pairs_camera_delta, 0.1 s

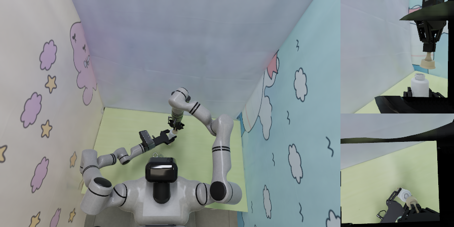R 31 85 1150, -3 48 88, 94 32 -14, 7. L 13 128 1254, 84 -34 43, 51 76 -40, 41. Camera 1316, 2 -47 -88

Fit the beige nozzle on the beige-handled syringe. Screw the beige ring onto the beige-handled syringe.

R: position x=-7 y=+3 z=+4 rotation rx=+0.0 ry=-0.4 rz=-0.8 grip=-7 | L: position x=+4 y=+2 z=-4 rotation rx=+1.4 ry=+2.1 rz=-1.0 grip=-41
